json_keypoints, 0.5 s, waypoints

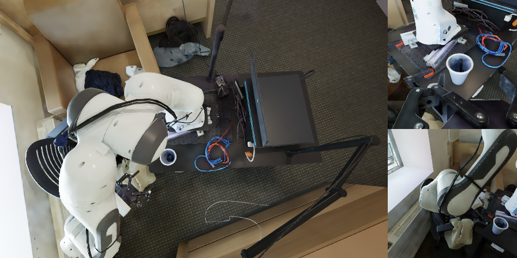R 145 324 195, -61 -61 -51, -71 71 0, 88. Camera -67 287 1017, -2 -21 -98, -100 5 1
{"arm": {"points": [217.5, 396.9, 255.9, 182.8, 285.6, 194.9, 106.4, 361.9, 194.6]}}

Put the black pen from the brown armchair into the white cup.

{"done": true}
